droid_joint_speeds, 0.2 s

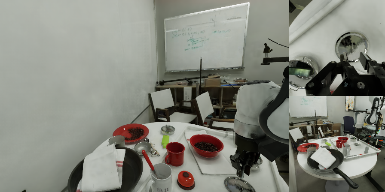R joints 2 21 -5 -152 16 173 18, 402 -46 75, 0 0 -100, 59 81 0, 30. Camera 456 480 497, 56 -79 -24, -83 -56 -7

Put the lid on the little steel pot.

[0.00, 0.01, 0.00, 0.01, 0.00, 0.00, -0.01, 0.64]
